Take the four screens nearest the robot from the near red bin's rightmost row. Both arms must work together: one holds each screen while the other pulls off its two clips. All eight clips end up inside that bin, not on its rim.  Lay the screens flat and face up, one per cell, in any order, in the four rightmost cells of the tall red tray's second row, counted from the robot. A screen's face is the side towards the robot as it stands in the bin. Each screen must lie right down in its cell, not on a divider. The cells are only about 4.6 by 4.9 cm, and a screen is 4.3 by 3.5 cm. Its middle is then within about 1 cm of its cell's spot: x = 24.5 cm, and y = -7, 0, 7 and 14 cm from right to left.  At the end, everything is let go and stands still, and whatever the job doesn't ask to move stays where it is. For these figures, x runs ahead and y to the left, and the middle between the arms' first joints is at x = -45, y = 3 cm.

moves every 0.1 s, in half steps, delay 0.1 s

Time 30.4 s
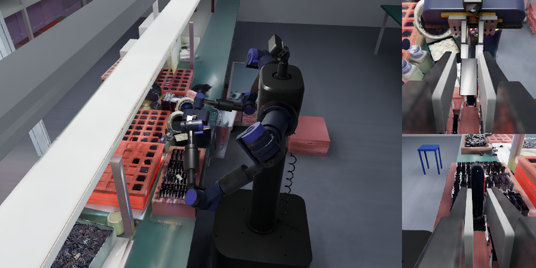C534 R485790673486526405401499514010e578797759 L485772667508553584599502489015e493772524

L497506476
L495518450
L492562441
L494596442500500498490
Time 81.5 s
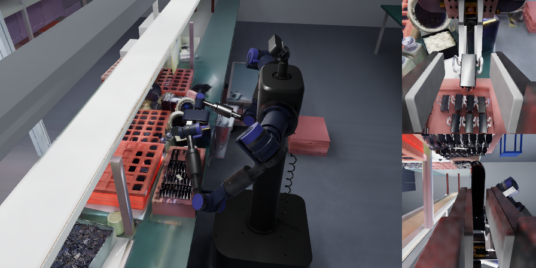C534 R485791673487525404599500487010e575797724 L485779665511553584599500487033e500778525

L501504508500500502468
L500500502500500502468e509506505
L500500500500500500486
L500500500502500500486
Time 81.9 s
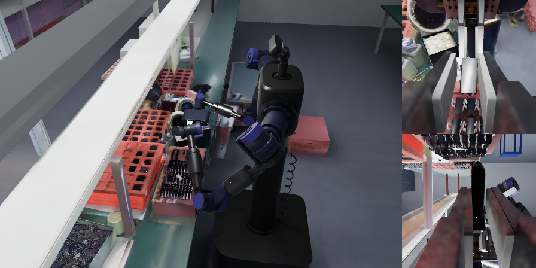C534 R486791673488525404599500487010e575797724 L485780666510553584599501487015e501779527

L500500500500500500486
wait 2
L500498500
L500496500
L500486500500498502490
L498472500
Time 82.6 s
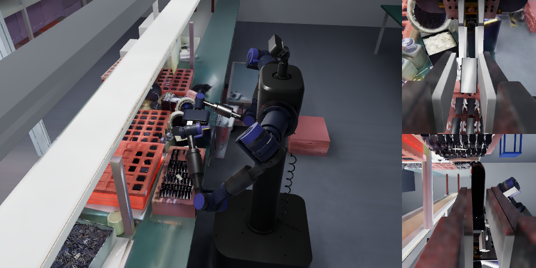C534 R486791673488525404599500487010e575797724 L485780666510553584599501487015e501779527

Re500502512 L498468500
Re500502512 L496466501502498502490
L498472502
R500504500 L498478502
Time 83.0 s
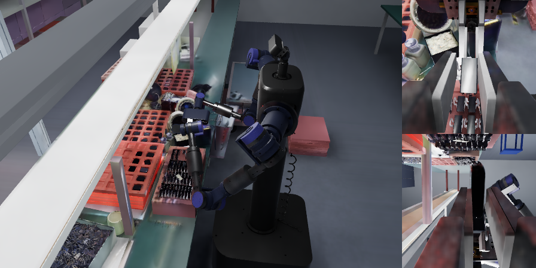C534 R485788672487523404599502487010e575797725 L485777666509555583599503488015e500778528

R500506500 L496482503
R498510502 L496480503e504502512
L477502481e505504491
L457516463
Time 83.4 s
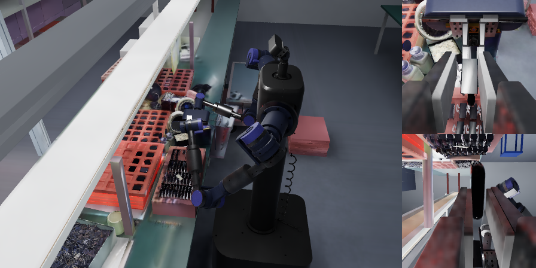C534 R485790672487525404599501487010e575797725 L484771666509552585599503488015e499778527

L441552451
L435582448500500498490
R500500500501498506491 L460608473497500496490
R500500500502496512491 L488620500497502494490
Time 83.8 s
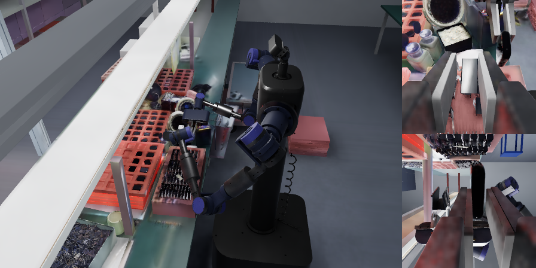C534 R485790673487525404599503487010e575797726 L470788656508553585599503489015e502780521

R500500500505488540491 L504614512
R500500500511482565491 L504602516e543528518
R500500500513478579491 L504580516e537524521
R500500500512476591491 L504560516
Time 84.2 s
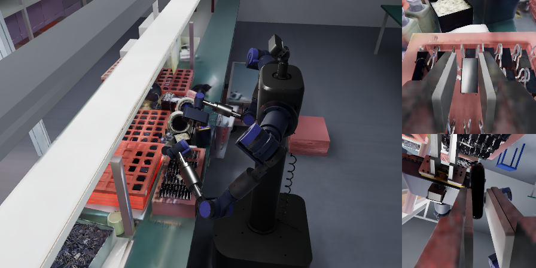C534 R485790673488526404588548502010e575798730 L472811659511553584599500487015e509784521

R500500502513474595491 L504542512
R502502502513474595491 L501526508
R500502500512476587491 L501510506
R500502500510478577491
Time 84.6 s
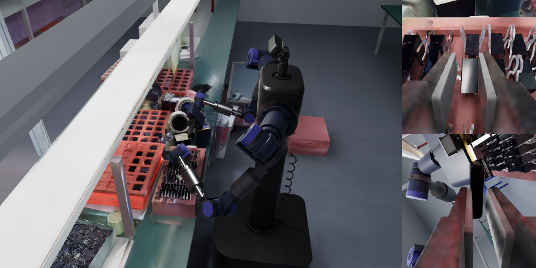C534 R485790673488526404531593521010e576798736 L471815661510552584599500488015e511786523

R500500500507486552491 L500500500500500500514
R500500500503494526491 L500500500500500500507
R500500500502498512491 L503472492500502500534
L504442485500500500532
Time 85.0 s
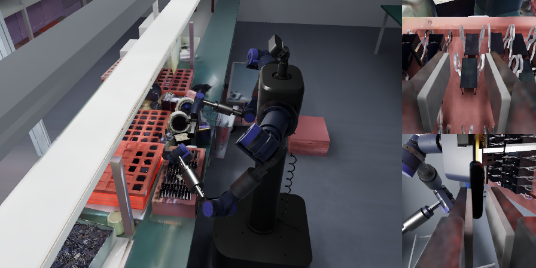C534 R485790673487526404504596526010e577798739 L473815661512553584599500486041e511785523

L527398492500500500515
L550362499
L554388513e499500524
L552426523e509506537
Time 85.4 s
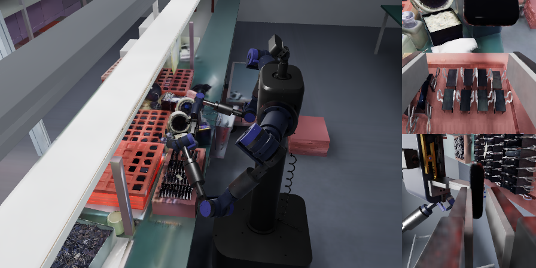C534 R485790673487526404504596526010e577798739 L479793660511553584599500487057e509784523

L530462516
L509488505
hold
hold
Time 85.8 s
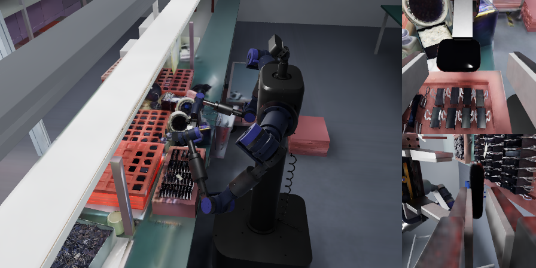C534 R485790673487526404504596526010e577798739 L485786663512553584599500486057e510785527

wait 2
L499504504
L497506510
L497514523
L496520533
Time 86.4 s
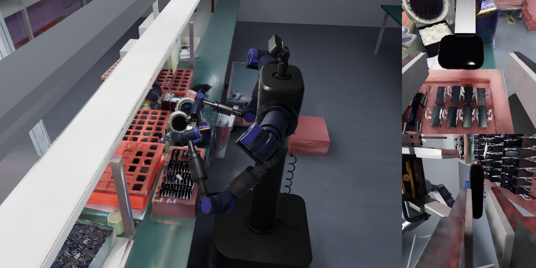C534 R485790673487526404504596526010e577798739 L484787664512553584599499487057e509785528

L498518531
L497514525
L498506514
L499500504
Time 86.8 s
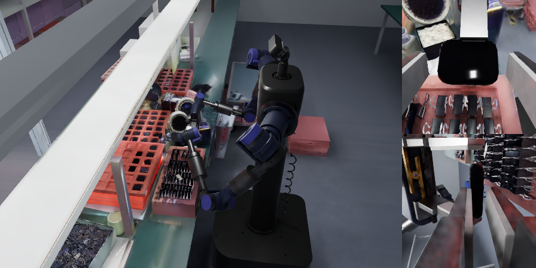C534 R485790673487526404504596526010e577798739 L484791669512553584599499487057e510785532

L500500500500500500479
L500500500500500500479
L498500500500500500493
L500498500502500500493
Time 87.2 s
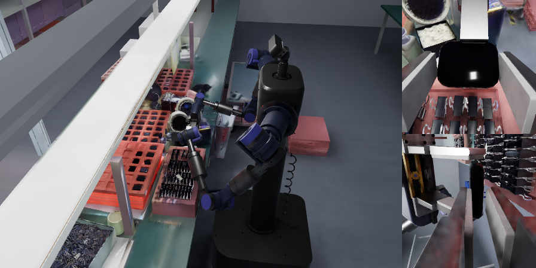C534 R485790673487526404504596526010e577798739 L484791670512553584599499487044e510784532

L500500500500500500493
hold
hold
R500500500500500500514
R500500500500500500513
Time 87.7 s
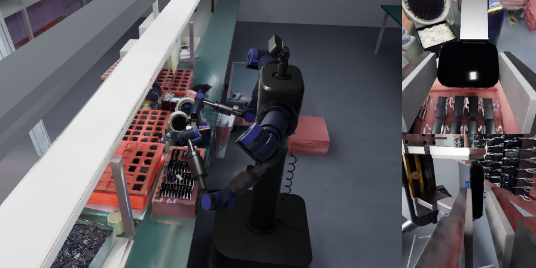C534 R485790673487526404504596526014e577798739 L484791670512553584599500486044e510784532

hold
hold
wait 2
R501498510
R503494520
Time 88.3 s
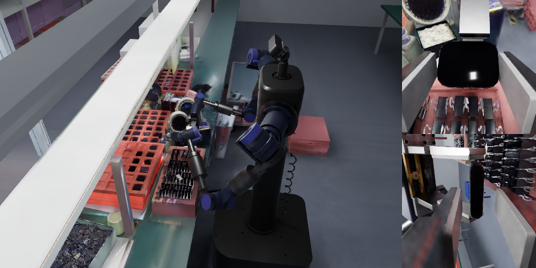C534 R485790673487526404504596526023e577798739 L484791670512553584599500486044e510784532

R505490536
R507488550
R508490557 L480502503500490500490
R508492561 L462504505500478498490
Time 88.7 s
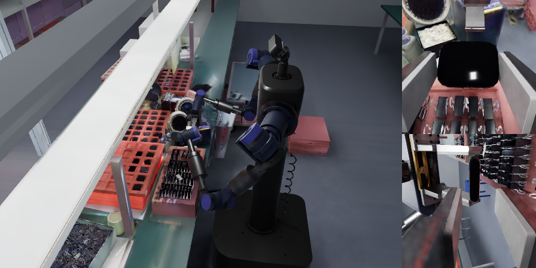C534 R486788681488526404504597526023e577798744 L482791670510553584599500488044e510785533

R510490589 L430508507497460496504
R513488613 L401512511495444495500
R511492593 L391514513493438495490
R509494567 L387512513493436495490
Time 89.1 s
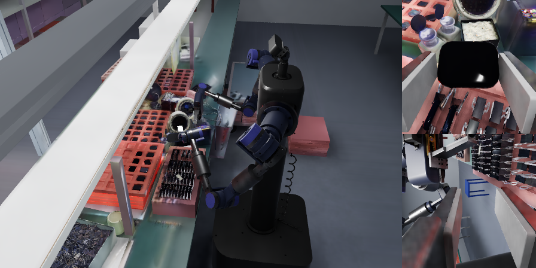C534 R489785704487527405503596526023e577797755 L462793672478556580596496529044e516786541

R505496536 L387510513495436495504
R501500510 L387510513495436495500
L387510513493436493490e475456584
L387510513493436493490e451436583
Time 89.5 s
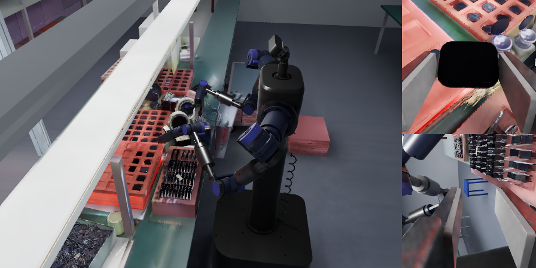C534 R490785707487527404503596526023e577796758 L437797676448562558568490572044e519781561

L383506512492438497504
L387504513494438497500
L411508514496450497490e441388585
L431510511496462497490e425374560
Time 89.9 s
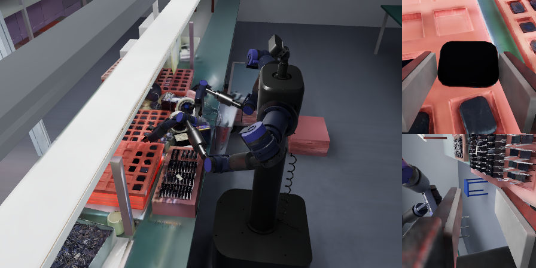C534 R490785707487527404503596526023e577796758 L416801677432567529533492594044e511766578

L454516502496478501504
L478518499496494503500
L496524501498500500490
L498512500
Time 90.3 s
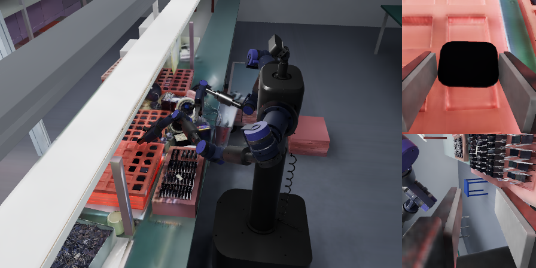C534 R490785707487527404503596526023e577796758 L408807677429569517519495598044e503751585

L500506500500500500504
hold
L500500500500500500490
hold
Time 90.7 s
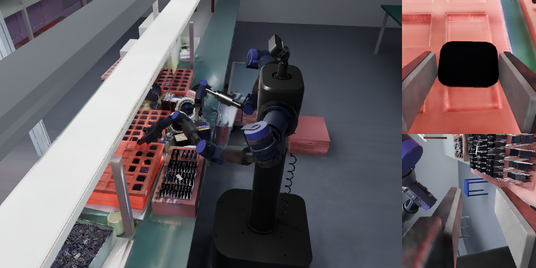C534 R490785707487527404503596526023e577796758 L408807677429568517519495598044e503751586

L504502499500498500504
L508502503
L509506505500500500490
L508510503
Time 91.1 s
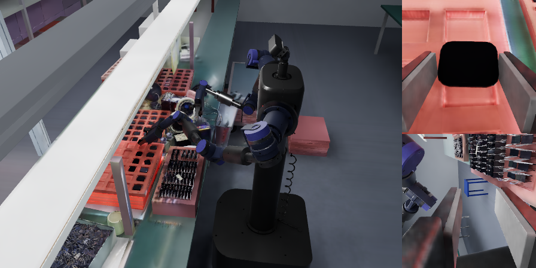C534 R490785707487527404503596526023e577796758 L409807678429568517518495598044e503750586

L506516501500500500504
L502518500e491498495
L500518500500502500490e491496495
L498516498
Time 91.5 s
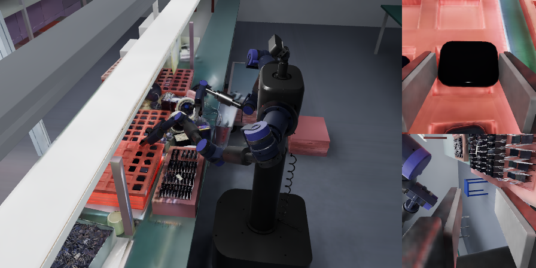C534 R490785707487527404503596526023e577796758 L411811680429568518519494598044e504750586

L498512498500500500504
L500506500
L500502500500500500490
hold
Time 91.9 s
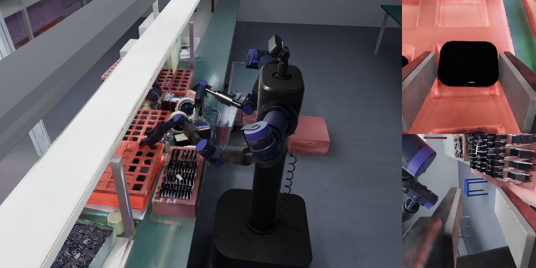C534 R490785707487527404503596526023e577796758 L410812679429568518519494598044e503750586

L502500500500500500504
hold
L500500500500500500490e494492499
Le494492499
